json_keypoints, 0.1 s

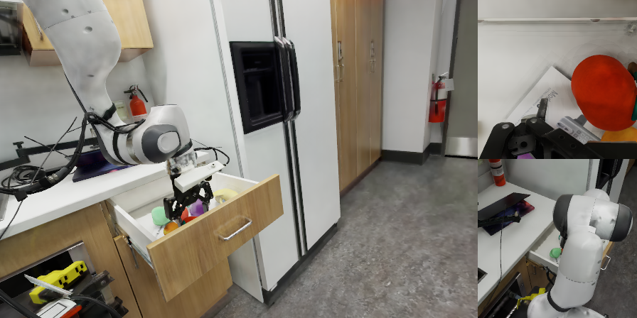R 471 143 97, 2 1 -100, -100 0 -2, 88. Camera 185 -437 458, 62 73 -29, 72 -68 -15
{"arm": {"points": [469.2, 142.6, 217.0, 525.4, 143.6, 98.0, 417.5, 143.3, 96.0]}}

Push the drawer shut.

{"arm": {"points": [471.6, 118.0, 285.3, 527.1, 125.1, 166.1, 419.1, 125.0, 164.8]}}
